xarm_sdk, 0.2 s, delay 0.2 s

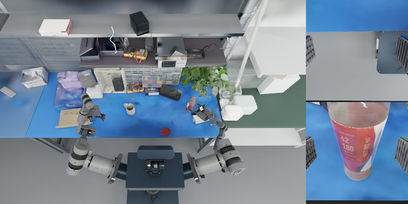R 555 -367 127, 75 45 -49, 51 -86 -1, 81. L 368 441 251, -4 3 -100, -3 -100 -3, 81. Camera -175 22 1461, 51 -1 -86, 0 -100 1
right.set_servo_cartesian([555.5, -366.6, 127.2, -179.2, -60.8, 29.9])
right.set_gripper_position(850)
left.set_servo_cartesian([367.7, 441.3, 251.4, -178.5, 2.5, -1.4])
left.set_gripper_position(850)

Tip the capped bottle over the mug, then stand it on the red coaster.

right.set_servo_cartesian([571.9, -357.4, 120.3, -179.5, -69.0, 30.7])
left.set_servo_cartesian([367.7, 441.2, 251.6, -178.5, 2.4, -1.4])
